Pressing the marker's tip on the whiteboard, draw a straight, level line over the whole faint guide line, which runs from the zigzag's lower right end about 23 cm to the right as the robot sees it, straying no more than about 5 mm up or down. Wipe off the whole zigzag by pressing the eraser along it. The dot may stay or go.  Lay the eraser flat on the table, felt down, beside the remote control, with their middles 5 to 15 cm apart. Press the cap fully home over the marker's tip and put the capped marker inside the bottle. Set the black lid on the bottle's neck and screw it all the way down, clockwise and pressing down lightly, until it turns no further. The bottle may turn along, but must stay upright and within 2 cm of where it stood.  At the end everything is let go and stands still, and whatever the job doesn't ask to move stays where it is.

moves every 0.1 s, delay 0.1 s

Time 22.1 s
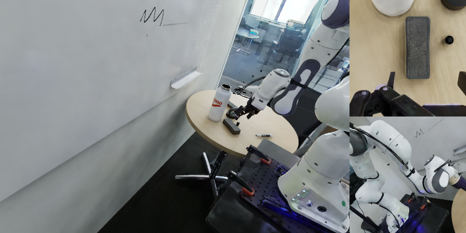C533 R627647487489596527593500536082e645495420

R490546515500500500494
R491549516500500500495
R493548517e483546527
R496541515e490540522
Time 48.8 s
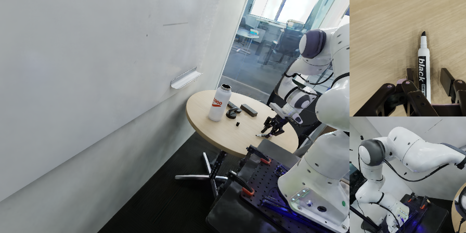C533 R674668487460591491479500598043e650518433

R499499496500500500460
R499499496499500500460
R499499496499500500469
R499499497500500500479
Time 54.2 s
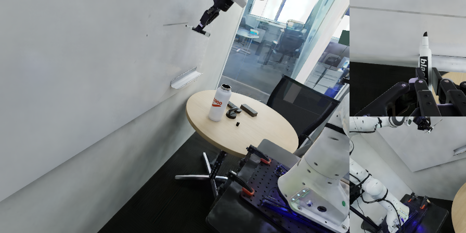C533 R535540482457588522545500589016e631466371

R499501501
R499501501
hold
hold
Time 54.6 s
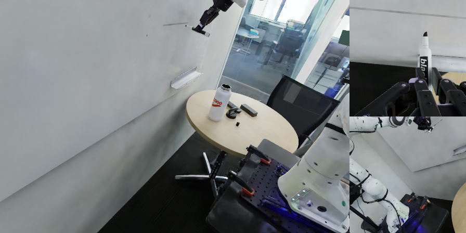C533 R534540482457588522545500589016e631466371

hold
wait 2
R493500486
R485499474499499499490
R473499454498499498490
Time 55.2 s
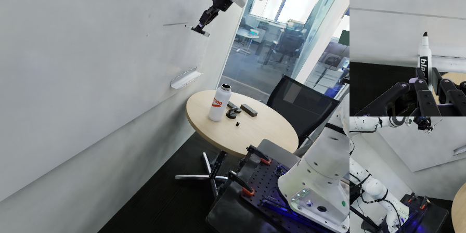C533 R533540482457588522545499589016e630466371

R465498438497499497490
R462498426497499497490
R463498420497499497490
R469498421497500496490
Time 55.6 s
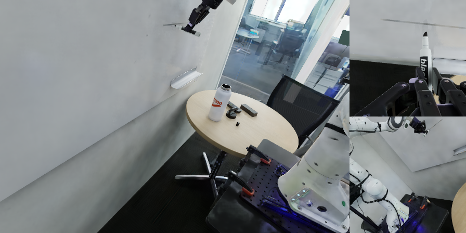C533 R518540464460589521544499590016e629466369

R473498425496500496490
R482499447497500497490
R490500468497500497490
R502501497498501497490
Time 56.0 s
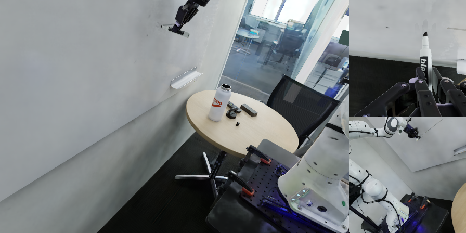C533 R508539448461590519542499591016e628465365

R509501517498502498490
R510499524498502499490
R507500523
R503501513498499499490
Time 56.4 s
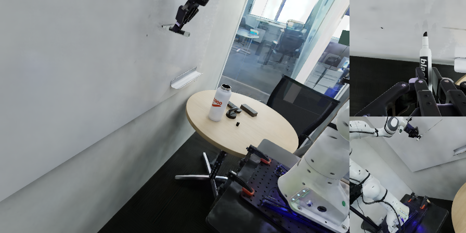C533 R510539452463591520545499589016e627465365

R500501504498497499490
R499501498498497499490
R500500496498497499490
R501500496498497499490
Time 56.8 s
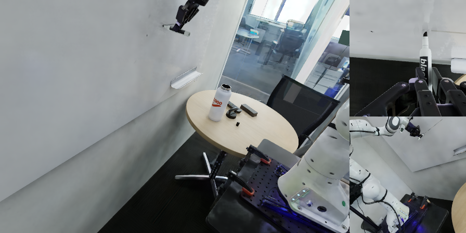C533 R510539455463591520546499589016e626466367

R501500496498497499490
R500500496498497499490
R500500497
hold
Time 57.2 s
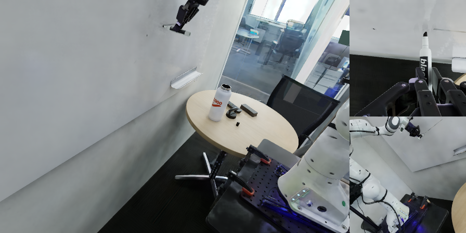C533 R510539454464591518544500590016e626466367

hold
hold
hold
hold
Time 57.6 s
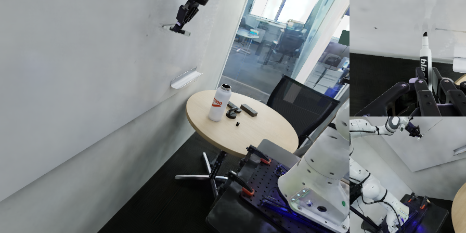C533 R510539454464592517543500590016e626466367

hold
hold
hold
hold
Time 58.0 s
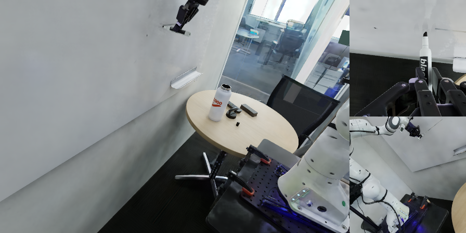C533 R510539454464592517543500590016e626466367

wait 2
R499500504
R498500508
R497500512
R497501515
R501501518
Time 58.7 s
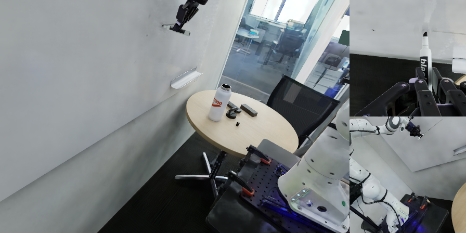C533 R510539455463591517544501590016e625466368

R505501520
R508500523
R509499525
R510499526
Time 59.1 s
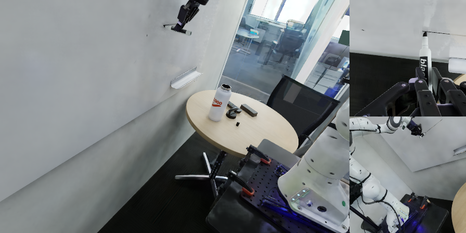C533 R512539459464592517543501590016e625466370

R510499526
R509499525
R509499525
R509499525
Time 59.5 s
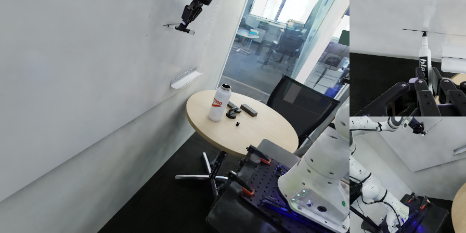C533 R516539466464592517544501590016e624467372

R510499525
R510499525
R510499525
R509499525
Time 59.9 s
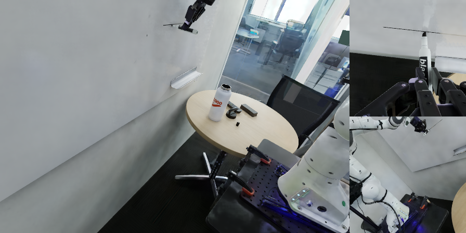C533 R520539472464592517543501590016e624467373

R509499525
R509499525
R510499525
R510499525
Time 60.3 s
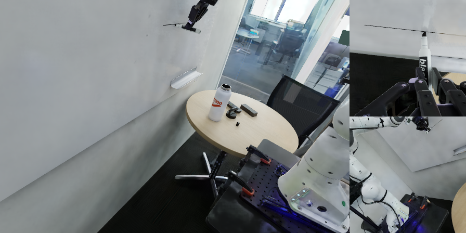C533 R523539477464592517543501590016e624468375

R510499525
R510499525
R510499525
R510499525
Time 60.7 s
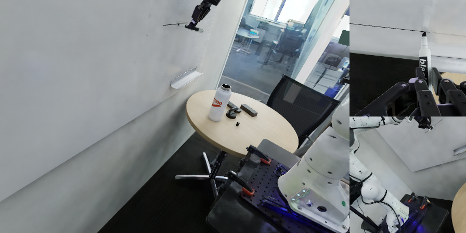C533 R527539483464592517543500590016e623468378

R510500525
R510500525
R510500525
R510500525
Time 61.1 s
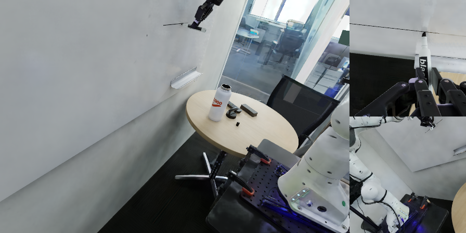C533 R531539489464592517543500590016e623469380

R510499525
R510499525
R510499526
R510499526
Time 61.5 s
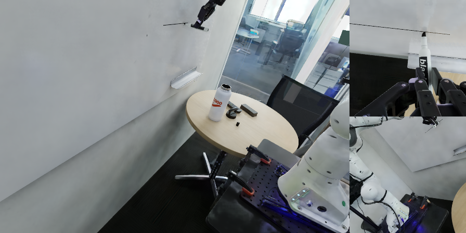C533 R534539495464592517543500590016e622470383

R510500526
R510500526
R510500525
R511500518
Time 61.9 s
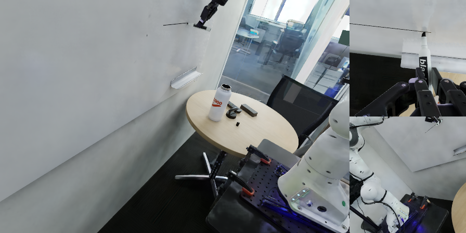C533 R538539501464592517543500590016e622471386

R512499511
R523500504
R534501498
R555508500
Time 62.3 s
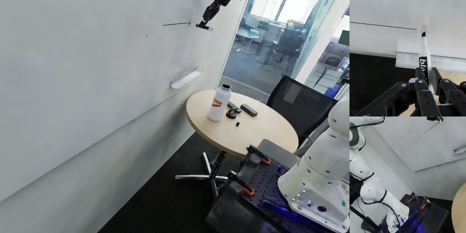C533 R542539505464592517543500590016e622472388

R571515502
R576519502
R572520502
R556517499
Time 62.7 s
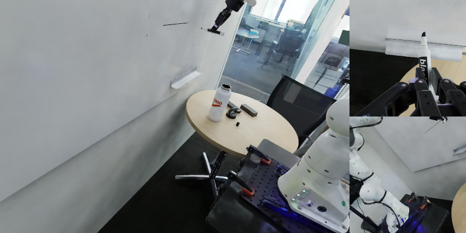C533 R562543510464592516543501590016e627471387

R540513496
R523508493
R512504492
R506501492
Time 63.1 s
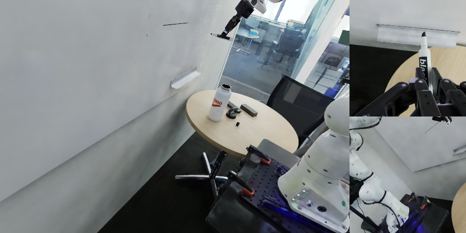C533 R571547511464592516543501590016e629470386

R505500492
R505500493
R505501493
R505501494
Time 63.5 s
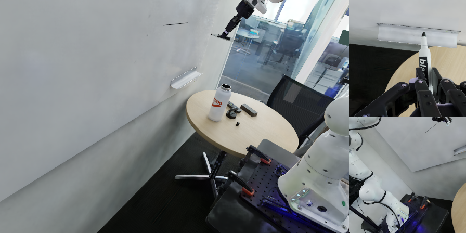C533 R571547510464592516543502590016e629470385

R504500497
R502500499
hold
hold
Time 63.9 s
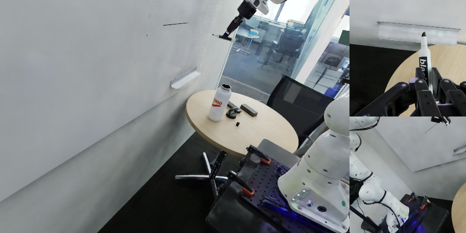C533 R573547508464592517543501590016e630469383

R499501502
R499501502
R499500502
R499500502
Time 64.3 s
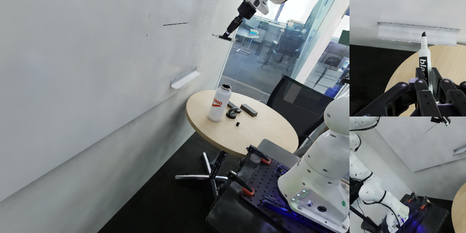C533 R572547508464592517544500590016e630469383

R499500502
R499500502
R499500502
R505513501499498500490
R510526499498496499490
R521550496496492498490
R529569493495488498490
R535582491494486498490
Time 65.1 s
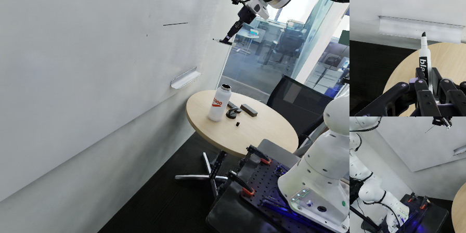C533 R576556507463592512537503593016e630470386

R538588489494486498490
R539588487495486499490
R539587485496486500490
R539585483497487501490
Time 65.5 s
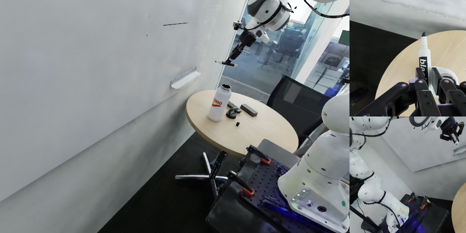C533 R588583503463593501524508597016e630474394

R540583482498487502490
R541582480499487502490
R541582479499488502490
R540582478500488502490
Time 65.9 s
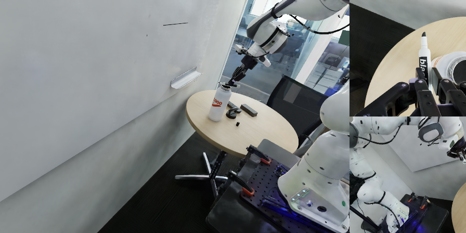C533 R600608497461592494511511599016e632479403

R539583477501488502490
R538584477503488502490
R536584477504488501490
R532583478506488501490
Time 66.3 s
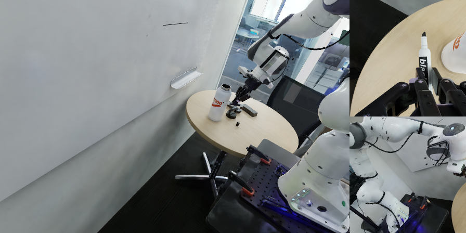C533 R613632489459591492500509600016e634487413

R528581480507488501490
R519572485507489500490
R512564490506491500490
R505549497504494500490
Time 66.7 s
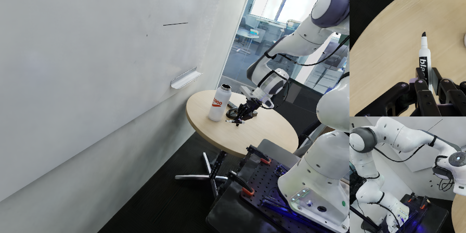C533 R620653483460591493491503600016e638496422

R500537504502496500490
R498522508
R498511510
R498504509
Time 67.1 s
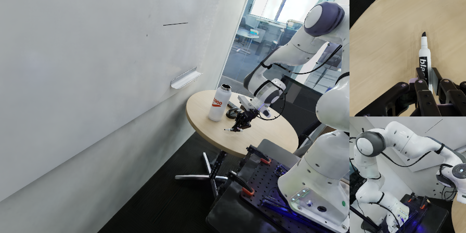C533 R621663482460591493487502599016e640504427

R499502507
R499501505
R499502504
R499502503
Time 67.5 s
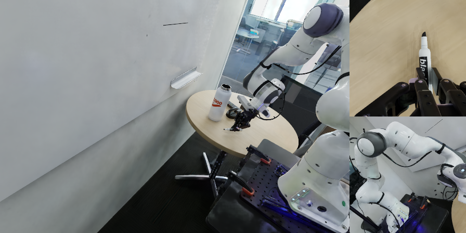C533 R621664483460591494487501599016e640505427

R499502502
R499502500
hold
hold
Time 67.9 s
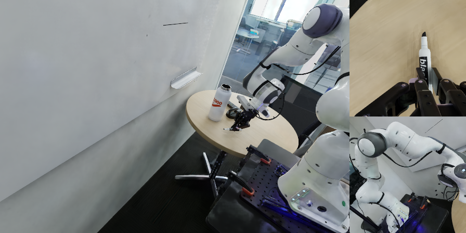C533 R621664484460591494487501599016e640505428

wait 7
R501505500
R501510500
R501513500
R501514500
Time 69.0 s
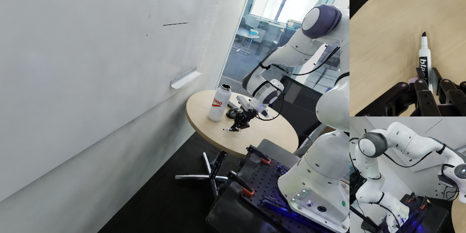C533 R621665483460591493486501599016e639506428

R501512501
R502508502
R502505503501500500529
R502503503502501500529
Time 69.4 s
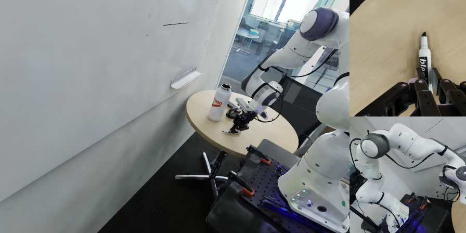C533 R621668483460591492486502599016e639508429

R502502503502501500528
R502502502501501500520
R501502501501500500511
hold
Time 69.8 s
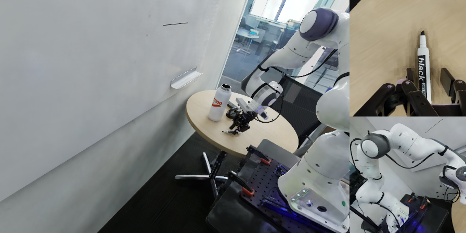C533 R621668483460591493486501599044e639508429

hold
hold
hold
hold
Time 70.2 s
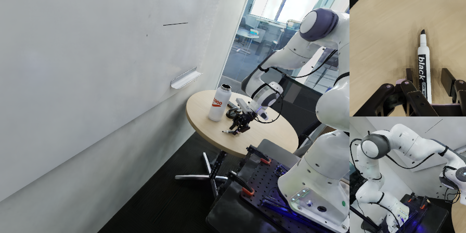C533 R621668483460592494486501599045e640508429

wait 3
R500488500500500497500
R500477500501500494500
R500475499502500482500
R500475496503500470500
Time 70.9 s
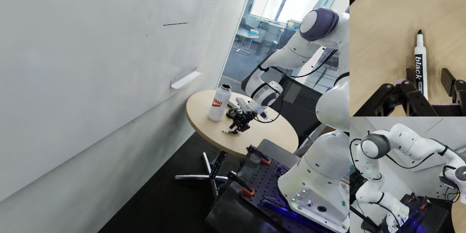C533 R622667486463593496486499599045e635507428

R499479491504500461500
R495482489505500457500
R496486489506500455500
R502490492507500454500
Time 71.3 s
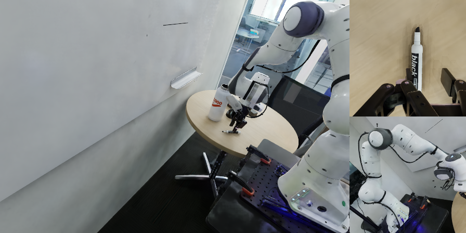C533 R620664485495600498484501599045e615505422

R509496497508500454500
R513501501509500453500
R515507504508501460500
R514511509508501467500
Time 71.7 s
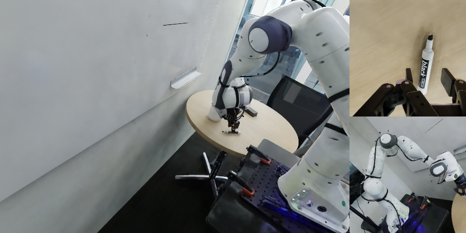C533 R619663481535593504483502599045e582514407

R514513513506501478500
R515513513503502486500
R513505512501502492500
R510497511500503495500
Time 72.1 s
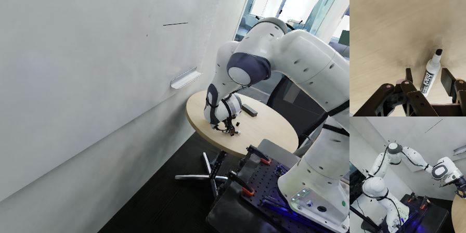C533 R620669482554583510482500598045e568530396

R505495507500503497500
R503495504500503498500
R502495502499503498500
R502495501499503498500
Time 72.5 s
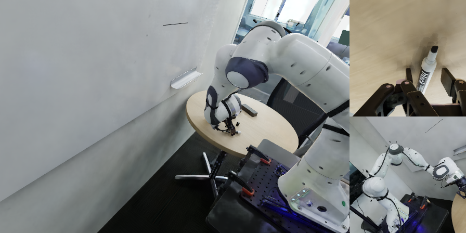C533 R622669483555583510482500598045e568533397

R502495501500503498500
R501495502
R501496501
R500498500
